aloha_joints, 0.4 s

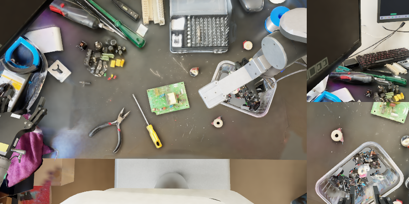R joints 92 56 -114 -117 10 29 63, 311 -173 90, -4 7 -100, 89 46 0, 28. L joints 76 26 -29 -126 -35 -17 -19, 261 332 155, 93 -24 -27, -25 -97 -1, 70. Camera 152 -4 855, 15 6 -99, 1 -100 -6
[1.323, 0.447, -0.508, -2.199, -0.604, -0.299, -0.339, 1.00, 1.609, 0.979, -1.988, -2.034, 0.180, 0.506, 1.101, 0.40]

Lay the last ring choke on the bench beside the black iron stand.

[1.323, 0.447, -0.508, -2.199, -0.604, -0.299, -0.339, 1.00, 1.520, 0.891, -1.949, -1.900, 0.330, 0.686, 1.067, 0.39]
